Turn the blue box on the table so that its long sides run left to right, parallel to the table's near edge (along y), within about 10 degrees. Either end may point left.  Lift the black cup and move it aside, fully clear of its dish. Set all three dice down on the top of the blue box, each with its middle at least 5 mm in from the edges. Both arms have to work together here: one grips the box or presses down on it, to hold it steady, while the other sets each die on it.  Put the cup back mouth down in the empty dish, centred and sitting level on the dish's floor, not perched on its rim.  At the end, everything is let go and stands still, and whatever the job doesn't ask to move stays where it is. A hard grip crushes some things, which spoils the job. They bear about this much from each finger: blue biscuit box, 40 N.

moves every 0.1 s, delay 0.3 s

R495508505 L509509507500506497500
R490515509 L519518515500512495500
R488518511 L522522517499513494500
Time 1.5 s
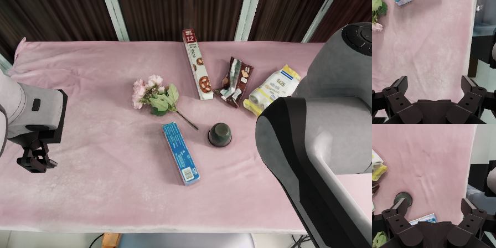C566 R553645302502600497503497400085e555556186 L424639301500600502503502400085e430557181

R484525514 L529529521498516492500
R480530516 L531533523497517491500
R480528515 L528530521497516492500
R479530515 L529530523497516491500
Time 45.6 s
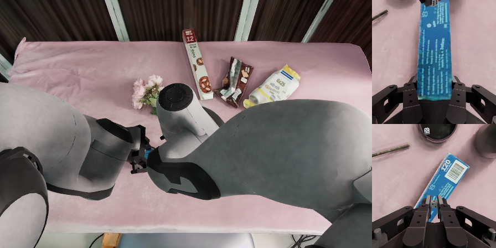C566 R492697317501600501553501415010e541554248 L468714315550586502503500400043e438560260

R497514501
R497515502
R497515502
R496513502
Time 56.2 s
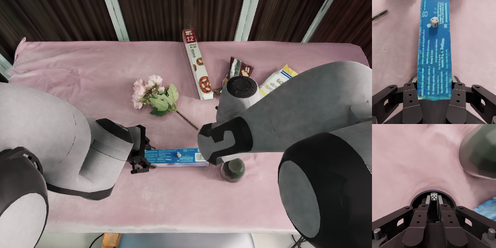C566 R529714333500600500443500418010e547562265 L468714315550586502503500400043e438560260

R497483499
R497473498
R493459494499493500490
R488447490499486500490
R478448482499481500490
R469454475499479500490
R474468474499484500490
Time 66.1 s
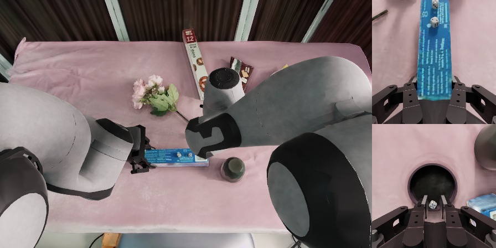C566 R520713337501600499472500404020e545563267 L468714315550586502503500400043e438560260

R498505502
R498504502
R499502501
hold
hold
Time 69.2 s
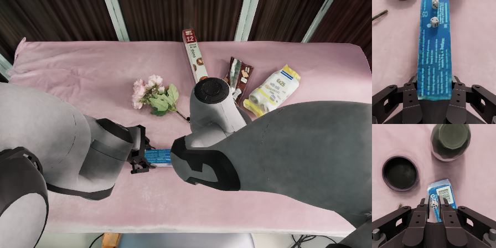C566 R510697319501600500473500404013e545553245 L468714315550586502503500400043e438560260

R496510495
R496512496
R497511497
R497512497
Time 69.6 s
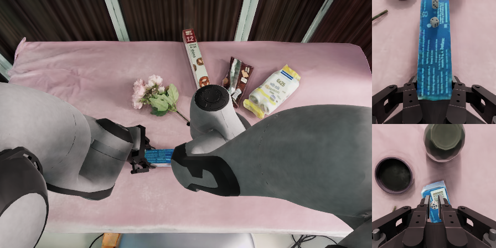C566 R510699317500600500472500404013e544553246 L468714315550586502503500400043e438560260

R498512498
R498510498
R498507498
R499505499
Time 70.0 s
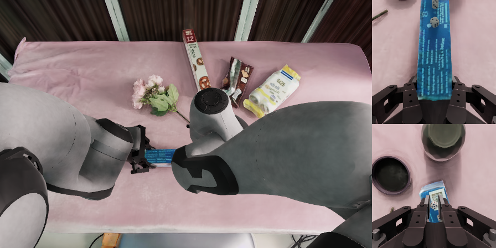C566 R510702316500600500472500404013e544554248 L468714315550586502503500400043e438560260

R499503499
R499502500
R499502500
R499502500
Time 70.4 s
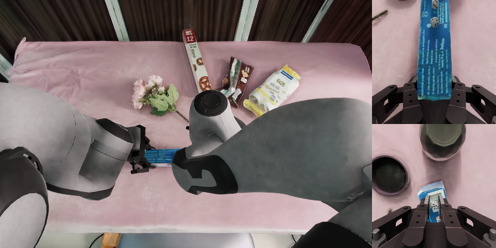C566 R510703316500600500472500404013e544554249 L468714315550586502503500400043e438560260

hold
hold
hold
R500500501500500500520
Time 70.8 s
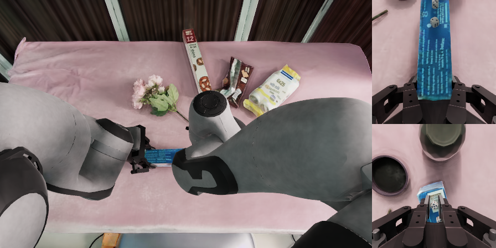C566 R509704316500600500472500404013e544554249 L468714315550586502503500400043e438560260

R500499501500500500520
R500499501500500500520
R500498501500500500512
R500488500500499500500
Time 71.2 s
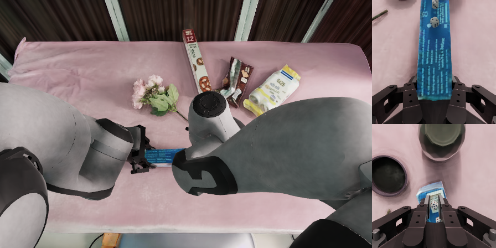C566 R509704316500600500472500404017e544554250 L468714315550586502503500400043e438560260

R500477500500498500500
R511467495500493500540
R521459489499487500540
R525460485499486500540
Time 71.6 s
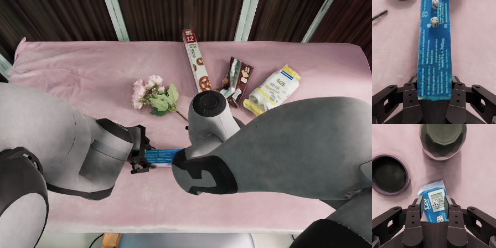C566 R509703316500600500472500404033e544554249 L468714315550586502503500400043e438560260

R537471479499485500540
R545484473499484500531
R551495469498484500523
R554501468498485500514
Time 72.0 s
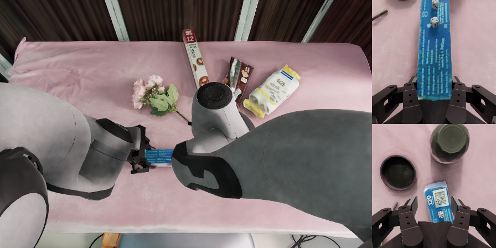C566 R512695317500600501481501402058e545552242 L468714315550586502503500400043e438560260

R553502470498487500506
R544501475500489501500
R528498482500493502500 L499501499500500501540
R515496487501495502500 L499501499500500501540
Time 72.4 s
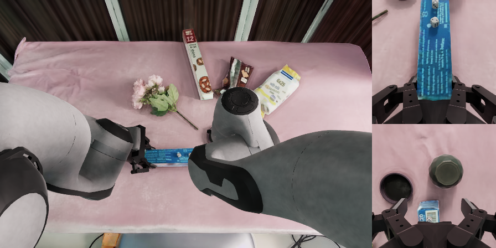C566 R525694311501600500495500400085e548550234 L468714315550586502503500400043e438561260

R506495491501497502500 L499500499500500501539
R503496493501498501500 L500497501500500501531
R503496493 L496485504501500500523
R503497493 L491475504501500500515
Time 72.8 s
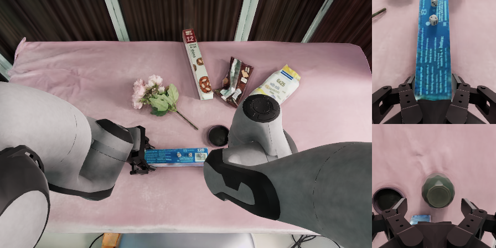C566 R534695308501600499501499400085e550549231 L468715315550586501503499400058e438561260

R502497494 L484463501501500500506
R502497496 L480454498
R501498498 L480451493
L485457488
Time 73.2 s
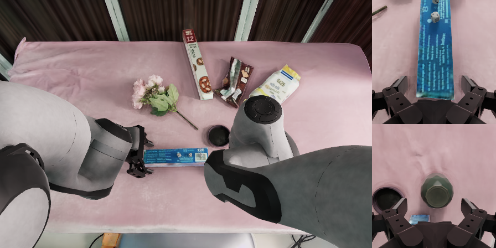C566 R534695307501600499502499400085e550549230 L467715316550587501503500400085e437561260

L487462485
L490468484
L491472484
L492475486
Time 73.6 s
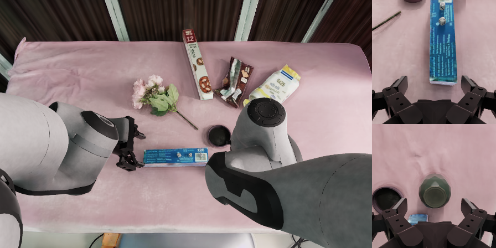C566 R534694306500600500502500400085e550549227 L461705319550587503503502400085e435556252

L493477486
L494479486
L494481486
L494481487
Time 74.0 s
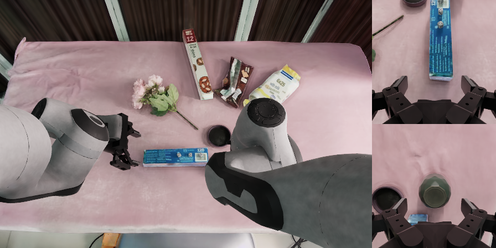C566 R534694306500600500503500400085e550549227 L458699318550587503503502400085e433554246

L494482487
L495483487
L497486487
L498489487
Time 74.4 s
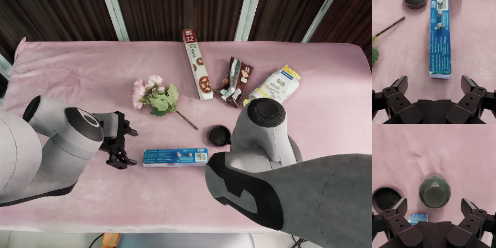C566 R534694306500600500503500400085e550549227 L457696318550587503503502400085e432552243

L499490487
L499491487
L499491487
L499491489
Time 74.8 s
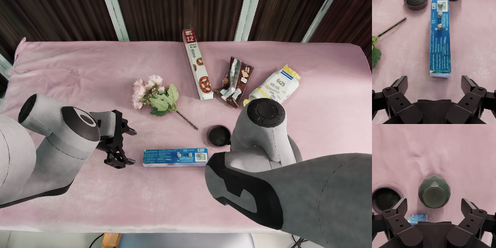C566 R534694306500600500503500400085e550549227 L456695318550586503503502400085e431552241

L499493493
L500496496
hold
hold
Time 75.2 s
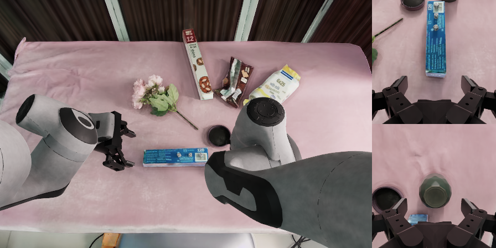C566 R534694306500600499503499400085e550549228 L456693316550586501503500400085e431551239

L501502501
L501503502
L501503502
L501502502
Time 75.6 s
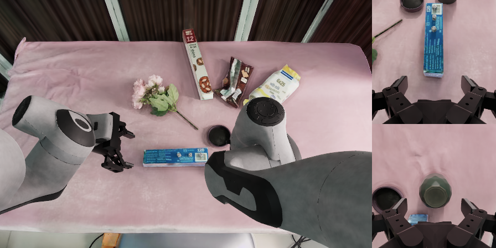C566 R534694306500600499503499400085e550549228 L456692314550586502504500400085e430551236

L500502502
L500502502
L499502502
L499502503
L499502503
L500501503
L500501503
L500500503
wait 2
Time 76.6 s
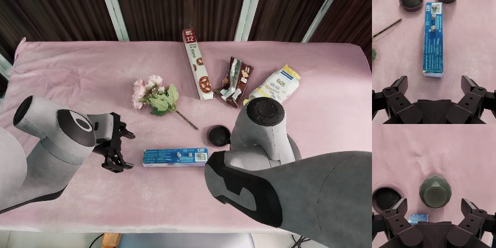C566 R534694306500600499503499400085e550549228 L456693314550586501504499400085e430551237

hold
hold
hold
R500514498
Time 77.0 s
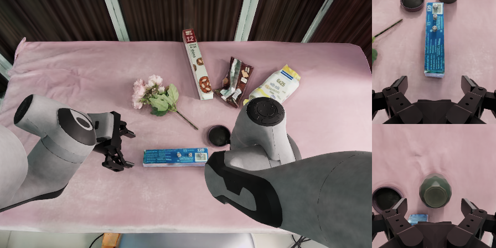C566 R534694306500600499503499400085e550549228 L456693315550586501504499400085e431551238

R500525497
R500531496
R500534496
R500532497
R500527499
R499523500
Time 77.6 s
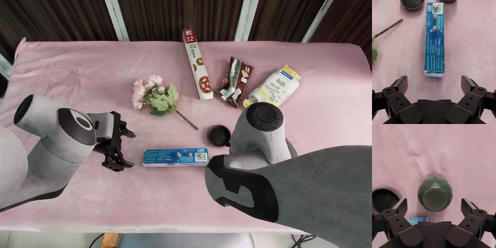C566 R534699306500600500502500400085e550549233 L456693315550586501504499400085e431551238

R499517502
R499513503
R499511504
R500511504
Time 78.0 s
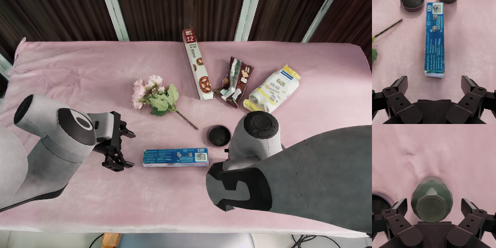C566 R534707304500600499502499400085e549551242 L456693315550586501504499400085e431551238

R500512504
R500512504
R499510503
R499507503
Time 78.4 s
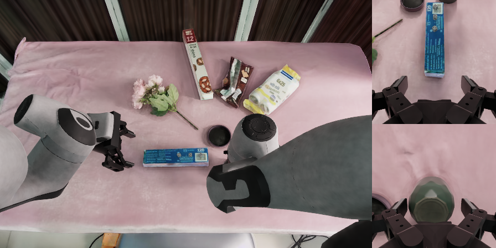C566 R534709304500600499502499400085e549553246 L456693315550586501504499400085e431551238

R498504503
R498503504
R498502504
R498502503
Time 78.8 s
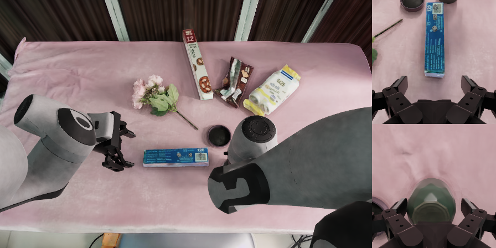C566 R535712304500600499501499400085e549554249 L456693315550586501504499400085e431551238

R498502502
R499501501
hold
hold
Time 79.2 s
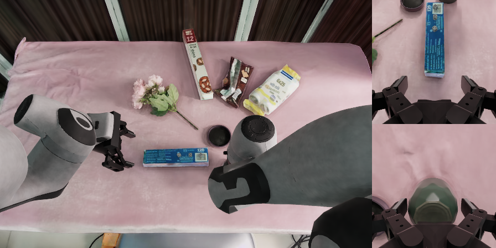C566 R534712305500600499502499400085e549554250 L456693315550586501504499400085e431551238

hold
R499500500500499500460
R499499500500499501460
R499500500500499501460
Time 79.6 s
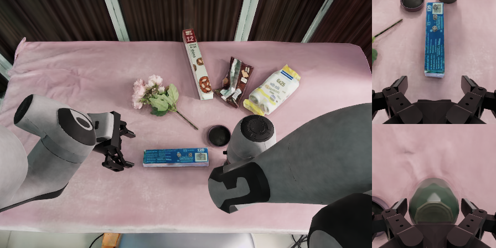C566 R534712305500600499502499400085e549554250 L456693315550586501504499400085e431551238

R500500500500499500460
R500491499500499500460
R500482500500499500460
R496470512500499500460
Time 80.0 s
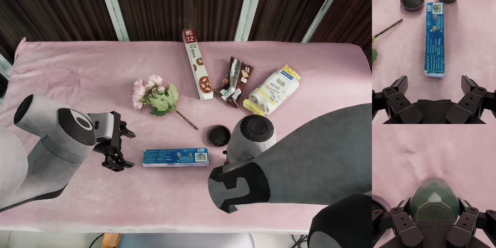C566 R534712306500600500502500400069e549554250 L456693315550586501504499400085e431551238

R493459524
R490463536
R488472542
R487483544
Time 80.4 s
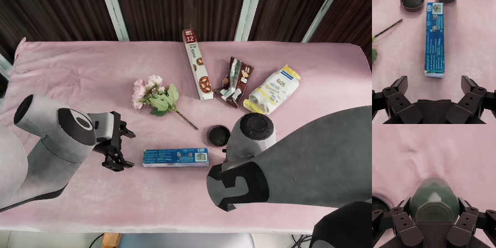C566 R533710307500600500502500400069e549553248 L456693315550586501503499400085e431551238

R490493532
R489499531497500500490
R489503529496500500490
R489503529496500500490
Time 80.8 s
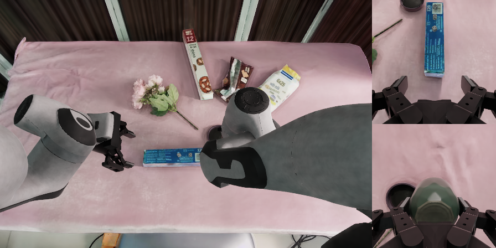C566 R530701320500600503503503400069e549553246 L456693315550586501503499400085e431551238

R490502525497500500490
R492504521
R494506516
R495507512497499499490
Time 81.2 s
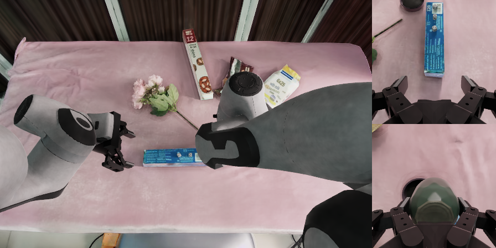C566 R527701329499600502503502400069e548555252 L456693315550586501503500400085e431551238

R496506509497499498490
R497504507497500498490
R499504504
R501505503
